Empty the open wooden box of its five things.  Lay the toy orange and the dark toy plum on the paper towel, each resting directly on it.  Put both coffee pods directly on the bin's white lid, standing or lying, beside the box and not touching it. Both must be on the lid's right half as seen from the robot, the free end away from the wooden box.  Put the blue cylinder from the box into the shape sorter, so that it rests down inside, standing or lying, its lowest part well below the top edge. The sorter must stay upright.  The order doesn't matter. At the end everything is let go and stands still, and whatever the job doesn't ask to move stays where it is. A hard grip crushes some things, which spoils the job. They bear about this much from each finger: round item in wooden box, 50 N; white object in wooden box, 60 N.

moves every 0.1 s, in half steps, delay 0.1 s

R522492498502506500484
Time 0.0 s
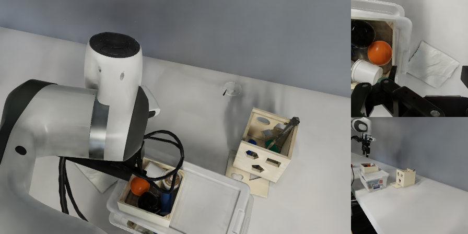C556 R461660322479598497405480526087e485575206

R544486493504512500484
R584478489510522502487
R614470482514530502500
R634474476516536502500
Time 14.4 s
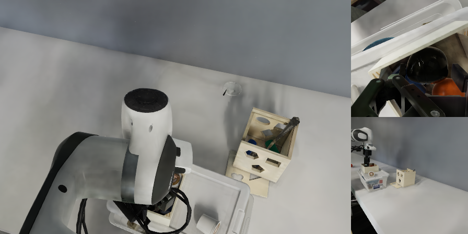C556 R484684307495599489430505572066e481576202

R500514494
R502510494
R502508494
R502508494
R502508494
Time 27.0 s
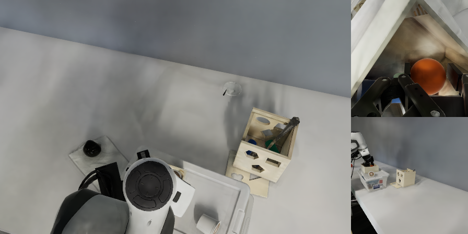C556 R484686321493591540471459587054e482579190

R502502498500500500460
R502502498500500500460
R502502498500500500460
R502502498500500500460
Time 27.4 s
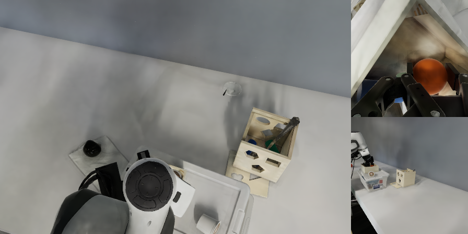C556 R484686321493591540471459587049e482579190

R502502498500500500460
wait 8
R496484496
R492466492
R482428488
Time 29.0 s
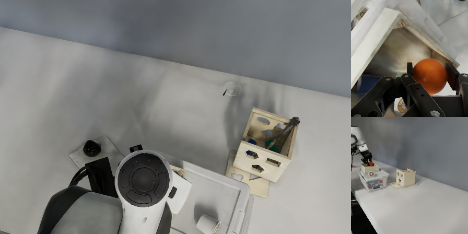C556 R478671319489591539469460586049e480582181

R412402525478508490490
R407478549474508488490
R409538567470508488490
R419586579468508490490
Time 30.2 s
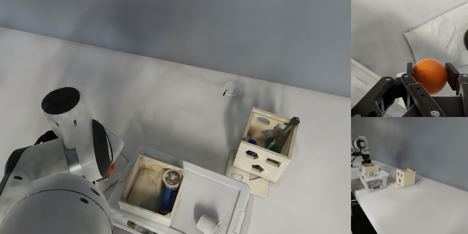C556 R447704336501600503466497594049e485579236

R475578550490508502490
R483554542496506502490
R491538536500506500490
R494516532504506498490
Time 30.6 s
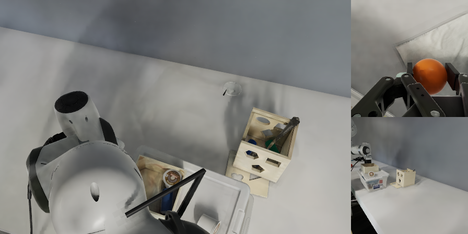C556 R445715338499600498466502594049e489583249

R496502530504506496490
R496494528504506496490
R496494524504506498490
R498494524504506498490
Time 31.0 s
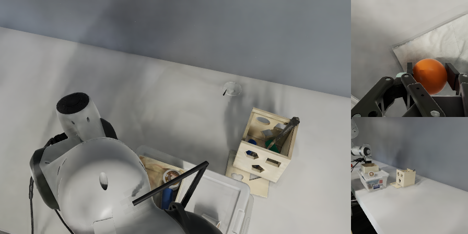C556 R445716339499600498466501594049e489585251

R498494524504506498490
R498496520504506498490
R498496514
R500496508
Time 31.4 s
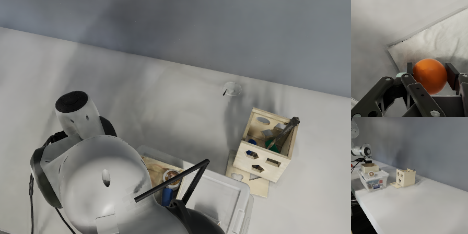C556 R444715341500600500469500595049e490585252

R500496504
R502496500
hold
R502498498
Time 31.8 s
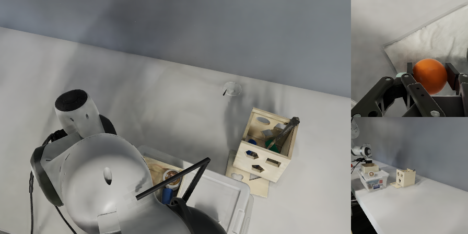C556 R444715342500600500469500595049e490585253

R502498498
R502498498
R502498498
R502498498
R502498498
R502498498
R502496498500500500514
R502496498500500500511
R502478498500500500511
R502462498500500500505
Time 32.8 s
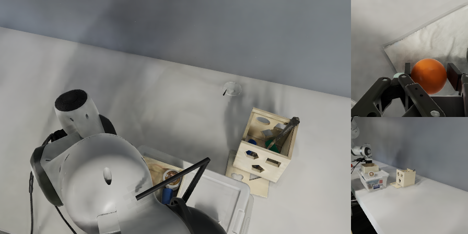C556 R444715342500600501469500595060e489585252

R502424496
R500392492
R506366486496496502500
R510352480496492504500
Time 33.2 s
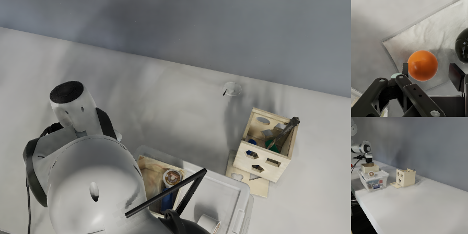C556 R445703343501600502471498596060e487582245

R532354468496490504500
R549360459498490506500
R569376449498490506500
R583386443498488506500
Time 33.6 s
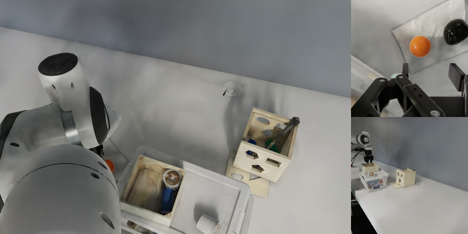C556 R451678340499600503467496594060e483577228

R597404435498488506500
R605416429498488508500
R611432424498488508500
R613442420498490508500
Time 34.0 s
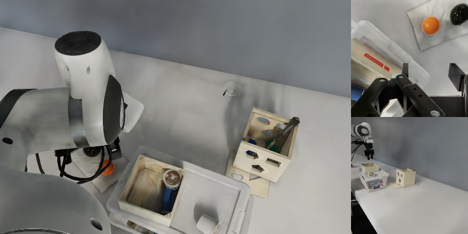C556 R465665334497600504464495593060e480576215

R615458418500490508500
R617468418500488508500
R615500418500488510500
R611526420500488510500
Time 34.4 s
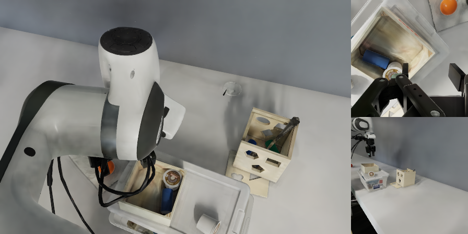C556 R485657325495600505461493592060e479576203

R575564439498490510500
R539588457498490508500
R510572480500492506500
R498550492502494504500
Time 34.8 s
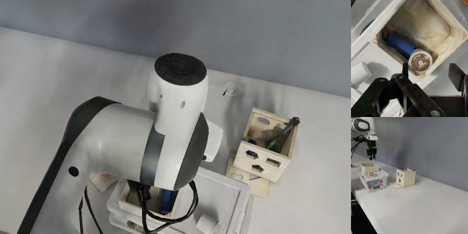C556 R495666317492600504459493591060e478577198

R496526500504494504500
R494514504504496504500
R494510504504496504500
R494510504
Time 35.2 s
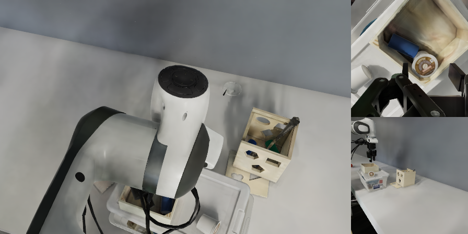C556 R495667317491600504458492591060e478577198

R498510502
R500508500
R502504500
hold
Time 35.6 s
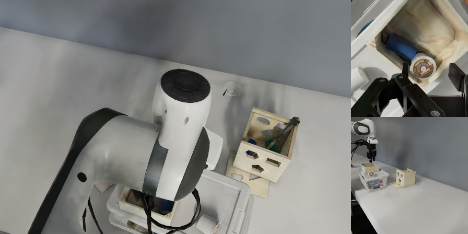C556 R495669317490599505457491590060e478577198

hold
hold
hold
hold
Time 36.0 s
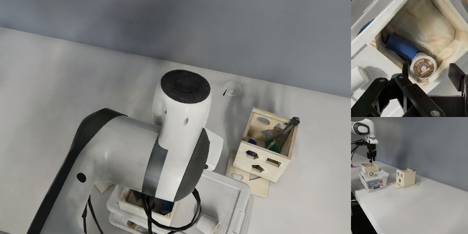C556 R495668317490599505457491590060e477577199

hold
R496514502492496492494
R494530504486494486494
R496538504486494486500
R502540504490498490500
R508538508494502494500
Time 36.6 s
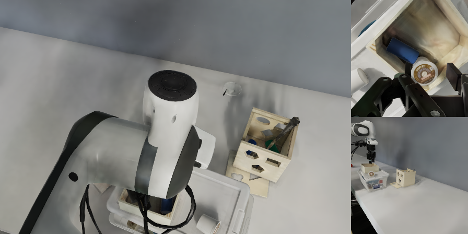C556 R492673317494600501453496588054e477577201

R512538506496504494500
R510538504496504494500
R508536504496504494500
R508530504496502494500
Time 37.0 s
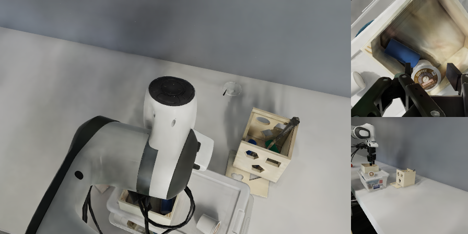C556 R493677317494600501453496588054e478576203

R508522504496502494500
R508520504498504494500
R508522504498504494500
R506524504498504494500
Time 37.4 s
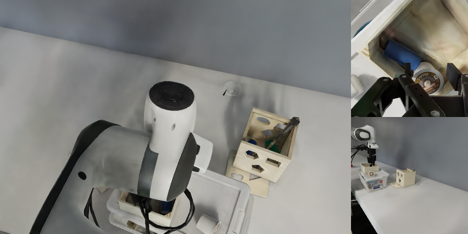C556 R493680317494600501453497588054e478576204

R506524504498504494500
R506518504496502494500
R506512504496502494500
R506508506498504494500
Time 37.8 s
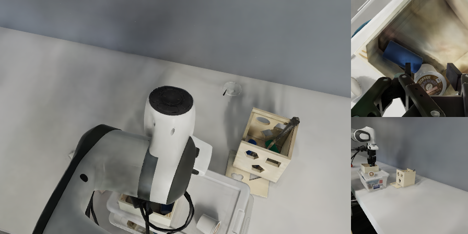C556 R493682317494600500453497588054e478576205

R506504506498504494500
R506504504498504496500
R506504504496504496500
R504504504
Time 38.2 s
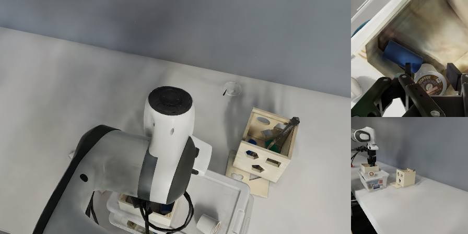C556 R493683317495600500454498589054e479576205

R502502506
R498500506500500498460
R498498506500500500460
R496496504500498500460
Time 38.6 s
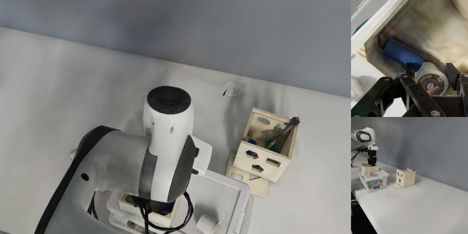C556 R494683317496600499455499589045e479576206

R496498502500498500460
R496498500500498500460
R498498500500500500460
hold
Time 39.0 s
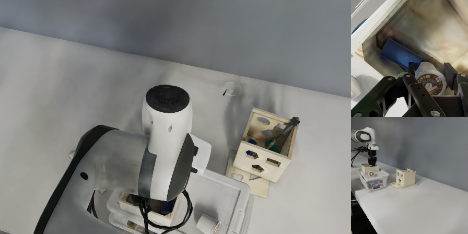C556 R494683317497600500454499589045e479576206

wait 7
R496482494
R490466490
R480428480
R472394468
R485368458
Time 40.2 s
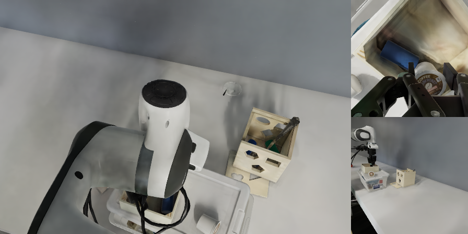C556 R492677317497600499454499589045e478577203

R499354452502500498490
R553396455502500496490
R599442459502500494490
R628508468500498494490
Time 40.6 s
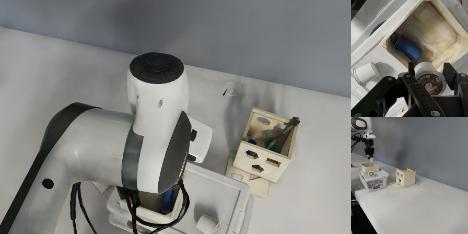C556 R499658312500600502456498590045e476578195

R638554474498496496490
R620596482498494496490
R600622491500494496490
R564620495502494496490
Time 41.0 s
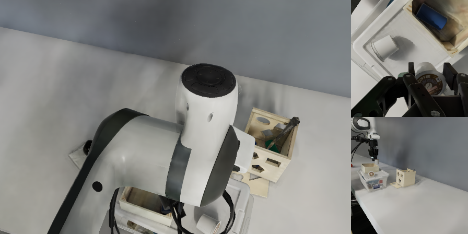C556 R517669310503600501457500590045e478577198

R536608495502494496490
R518582496502494496490
R510564496502494498490
R506540496502494498490
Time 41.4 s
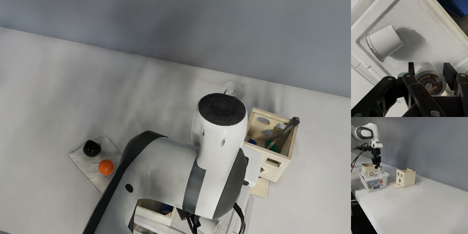C556 R520680310503600501457501590045e480576202

R506524496502494498490
R504514496504494498490
R504508496504494498490
R504508494502494498490
